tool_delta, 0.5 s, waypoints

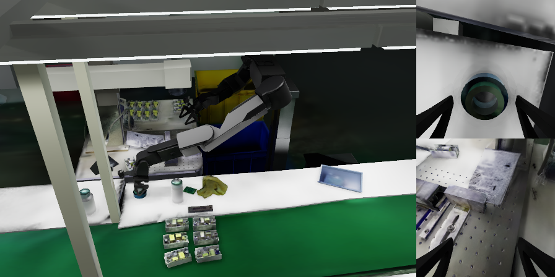R -141 1108 1813, -73 58 -36, -45 -1 89, 80. L -333 1192 1318, -20 98 -5, -23 0 97, 80. Camera 1210, 0 56 83, 100 0 0

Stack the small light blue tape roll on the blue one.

R500500500500500500501 L503501488500500500502
